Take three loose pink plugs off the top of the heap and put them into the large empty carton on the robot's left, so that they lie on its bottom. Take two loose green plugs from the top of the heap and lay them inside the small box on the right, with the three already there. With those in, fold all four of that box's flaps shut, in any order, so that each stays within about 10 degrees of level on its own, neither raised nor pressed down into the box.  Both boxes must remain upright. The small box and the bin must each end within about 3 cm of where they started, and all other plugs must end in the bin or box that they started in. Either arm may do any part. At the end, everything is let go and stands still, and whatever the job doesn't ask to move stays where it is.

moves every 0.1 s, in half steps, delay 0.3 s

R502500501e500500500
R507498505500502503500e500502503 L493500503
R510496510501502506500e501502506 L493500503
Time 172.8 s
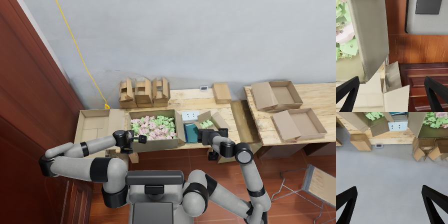C557 R551712365499565576400501498089e590723275 L445774369501600500502500400089e390687316

R514494515500504510500e501504508 L496500502
R521490519502506511500e503504510 L496500502
R526486526502508514500e504506512 L496500502
R528484529503508517500e503508517
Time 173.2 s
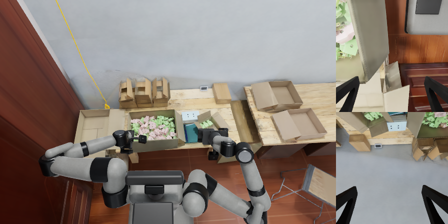C557 R552712366497566575400498498089e591724276 L445774369501600500502500400089e390687316

R530484533503508519500e502510518
R535484537504508522500e502512518
R537486541504508525500e502512521
R538486544503510527500e502514526
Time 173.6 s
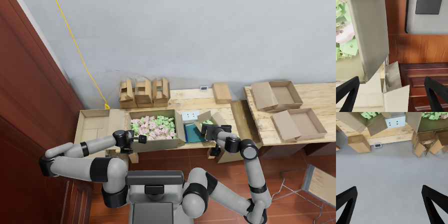C557 R555710371494565576401489501089e591725278 L445774369501600500502500400089e390687316

R538488546502510528500e504514529
R538490551502508528500e503512534
R535494554502508528500e502512536
R531498556499508529500e501512537
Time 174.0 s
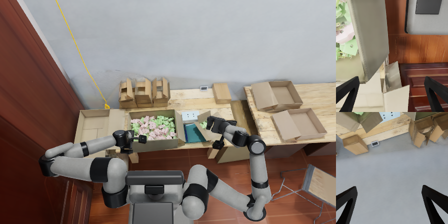C557 R562709380485562577405469506089e592728283 L445774369501600500502500400089e390687316

R526502560499506529500e500512542
R521506564498504530500e499510543
R515510566498504530500e498510545
R508512569497504529500e496508548
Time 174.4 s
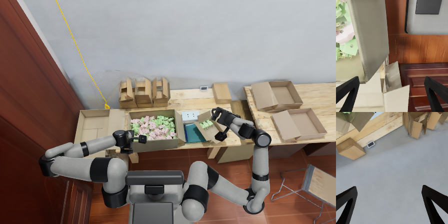C557 R567710391475559577413451510089e592730291 L445774369501600500502500400089e390687316

R495516570496500527500e494506550
R484520572494498525500e494502554
R472524571494498523500e491500555
R461526570491496520500e490496556
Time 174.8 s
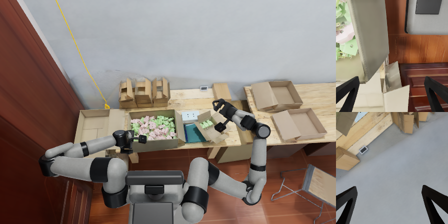C557 R567714404464556575425435512089e591732300 L445774369501600500502500400089e390687316

R449528567490494518500e489492558
R438528564490492515500e487490557
R427530559491490513500e484488557
R418534555490490508500e483484556
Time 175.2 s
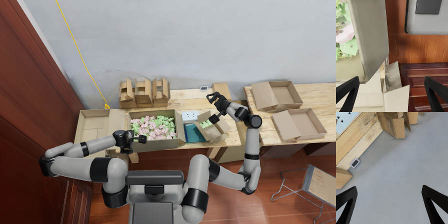C557 R558721418452555569435425515089e589732311 L445774369501600500502500400089e390687316

R412534546489488505500e482482553
R405534538490486500500e479478554
R403536530491486499500e479476551
R400540520492486494500e478474548
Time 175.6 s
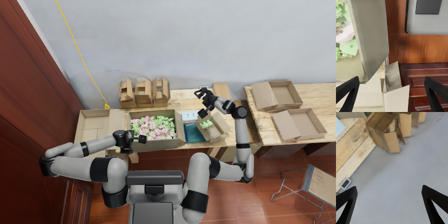C557 R540730428443557559439422515089e586729321 L445774369501600500502500400089e390687316

R404542511491486491500e479470544
R407544503492484487500e477468543
R413544498495484487500e477468540
R421544494496484485500e475468536
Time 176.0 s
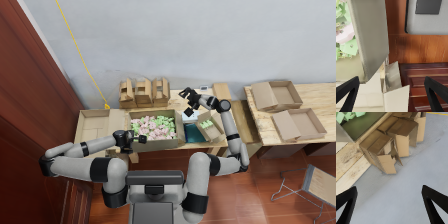C557 R519739431438563547435425514089e581724331 L445774369501600500502500400089e390687316

R429548487495486482500e477468533
R438546484498486479500e478468528
R448546481499486480500e480468525
R459546481501488481500e481468521
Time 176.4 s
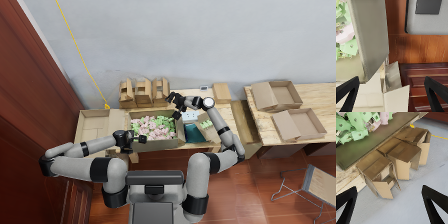C557 R502750428440571537426433509089e577718338 L445774369501600500502500400089e390687316

R469546481502488480500e482470519
R477542481502488480500e481472516
R484538484501490481500e482474515
R490534486501492484500e485478511
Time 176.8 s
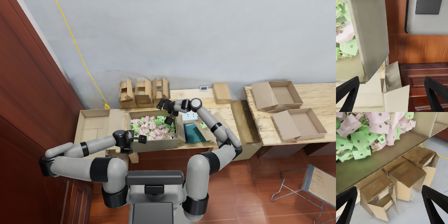C557 R491760422447579530417444501089e573712342 L445774369501600500502500400089e390687316

R495532489503492485500e489480509
R499528492502494487500e490484508
R503522495502496490500e491486506
R506514499503498492500e495490504
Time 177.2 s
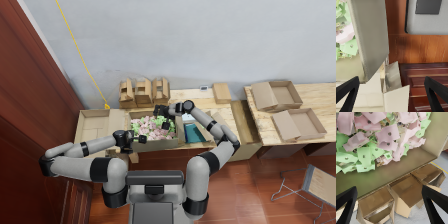C557 R488766418453584527412452494089e570709345 L445774369501600500502500400089e390687316

R507510500502498494500e496494502
R508506503e499498502
R506506502
R505506503
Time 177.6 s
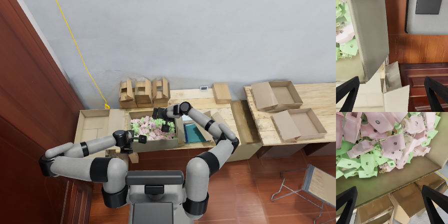C557 R487769417456586527410457490089e569706346 L445774369501600500502500400089e390687316

R506506502
R506506502
R508506503
R506506502
R504504501
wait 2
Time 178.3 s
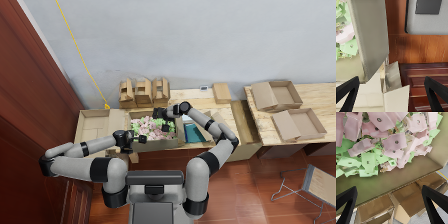C557 R488770417457586527410458491089e568706346 L445774369501600500502500400089e390687316

hold
R524512497501500498460
R545520495501502496460
R547534496500502497466
R533544499498500499486
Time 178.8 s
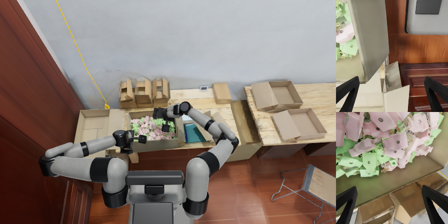C557 R489770418457586528410459490076e569706345 L445774369501600500502500400089e390687316

R504548501
R488546506
R473540508
R471538509
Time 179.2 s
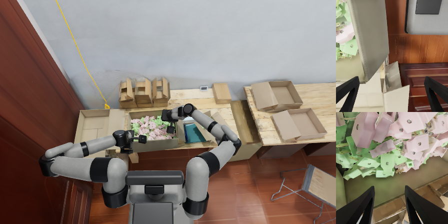C557 R497777418461588528408462491041e570708345 L445774369501600500502500400089e390687316

R478534511
R479530510
R482522505
R486518502
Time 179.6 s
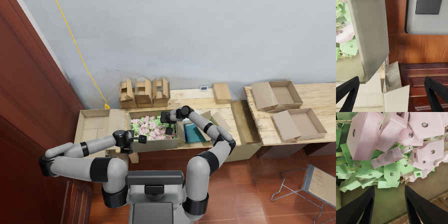C557 R493785420461588528408462491041e566713346 L445774369501600500502500400089e390687316

R490508503
R496502502
R496498502
hold
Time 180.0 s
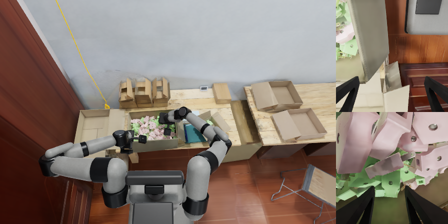C557 R491789421460588528408461490041e563715348 L445774369501600500502500400089e390687316

hold
R494504501
R491508499500502503500
R490516500
R488520504
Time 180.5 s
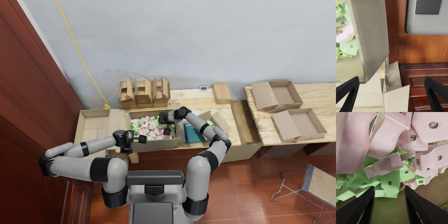C557 R491789422460587528409461491041e562716348 L445774369501600500502500400089e390687316

R485518507
R488516506
R496514502
R499508502
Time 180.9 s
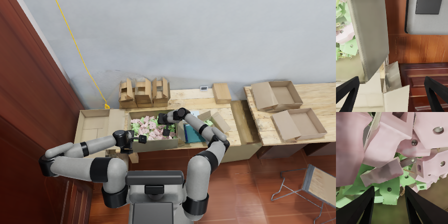C557 R488792422459587528409460490041e561717348 L445774369501600500502500400089e390687316

R502508501500502500466
R502506501500502500466
R502504501500502500478
R502504501500502500480
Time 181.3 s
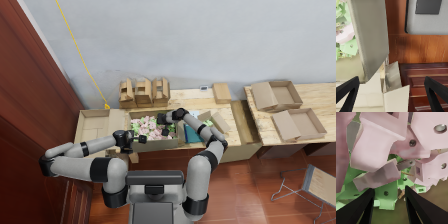C557 R488793422459587528409460490029e560718349 L445774369501600500502500400089e390687316

R502504501500502500480
R502502501500502500480
R508488496
R513474492
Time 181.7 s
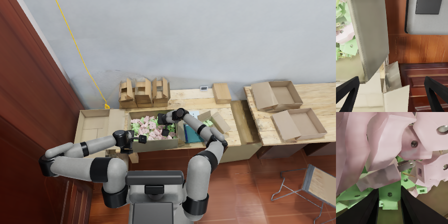C557 R488793422459587528409460490028e560718348 L445774369501600500502500400089e390687316

R518450488496500492490
R520436492490498483490
R514402498484496474490
R511384498480498466490
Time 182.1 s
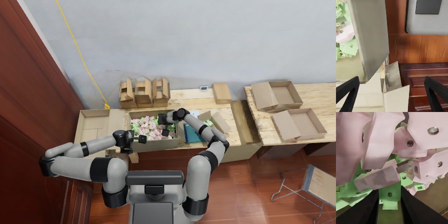C557 R490790420460588527408461493028e561715349 L445774369501600500502500400089e390687316

R506400502486498471490
R499424502492496480490
R501470496494496488490
R503492495496496495490
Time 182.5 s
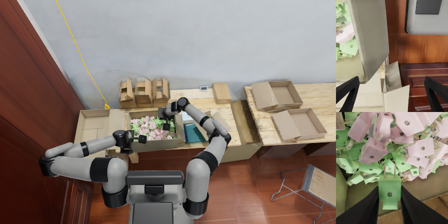C557 R492771420478596515403478497028e560705351 L445774369501600500502500400089e390687316

R500496497
R500496497
R498494499
R497494498
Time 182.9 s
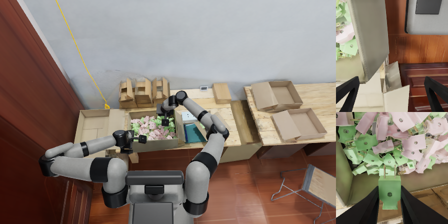C557 R493769419482598512402482497028e557700353 L445774369501600500502500400089e390687316

R497494498
R498496499
hold
hold
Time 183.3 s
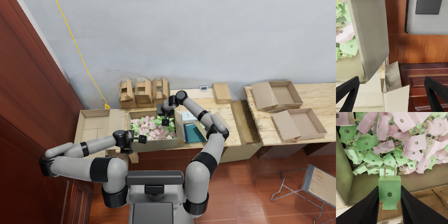C557 R493768419482598512402482497028e557700353 L445774369501600500502500400089e390687316

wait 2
R532500493497528498490
R561500486492558497490
R605500486487586494490
R630500489486600492490
